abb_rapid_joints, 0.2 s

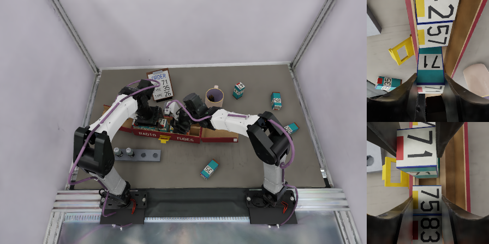R joints 45 111 74 -6 -27 -24, 307 89 87, 13 79 -60, 99 -17 0, 35. L joints -18 96 78 -63 4 -100, 309 153 127, 11 -11 -99, 98 -15 13, 36. Camera -157 10 965, 49 4 -87, 0 -100 -5
T_ROB_R: MoveAbsJ [45.1,110.8,73.9,-5.7,-26.8,-24.3], vmax, fine, tool0;
T_ROB_R: g_MoveTo 35.2;
T_ROB_L: MoveAbsJ [-18.3,95.8,77.7,-63.4,4.1,-100.0], vmax, fine, tool0;
T_ROB_L: g_MoveTo 35.6;

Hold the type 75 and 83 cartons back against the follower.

T_ROB_R: g_MoveTo 24.5;
T_ROB_L: MoveAbsJ [-17.3,103.5,83.0,-68.2,5.5,-99.0], vmax, fine, tool0;
T_ROB_L: g_MoveTo 23.9;
